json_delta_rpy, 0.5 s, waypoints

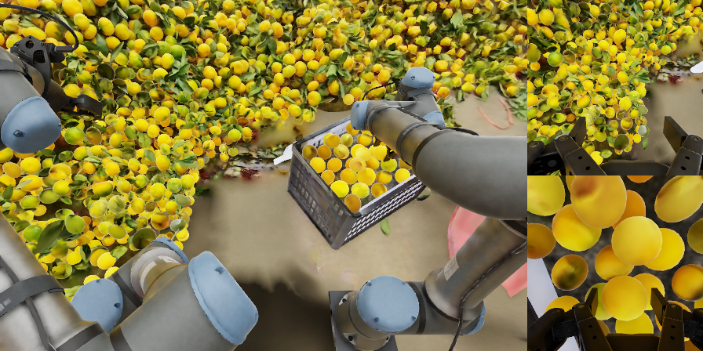R 511 -462 301, 0 0 -100, 96 28 0, 63. L 378 377 601, 47 -2 -88, 0 -100 2, 87. Camera -154 -26 1125, 57 -3 -82, -2 -100 2

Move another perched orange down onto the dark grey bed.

{"right": {"position": {"x": -0.7, "y": 0.0, "z": 2.3}, "rotation": {"roll": 0.0, "pitch": 0.1, "yaw": 0.1}, "grip": 0.33}}
